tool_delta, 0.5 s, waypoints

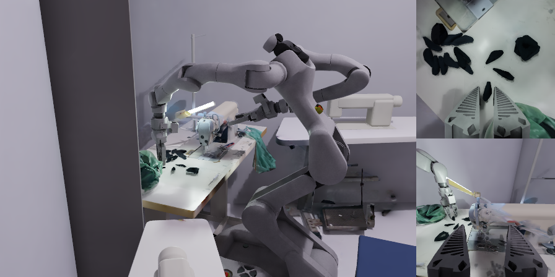R 138 630 2016, -87 37 33, 35 -1 94, 119. L -240 803 1859, 0 100 1, 44 1 -90, 39. Camera 840, 0 34 94, 100 0 0

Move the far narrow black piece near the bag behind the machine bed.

R500500500500500500499 L495504520500500500501
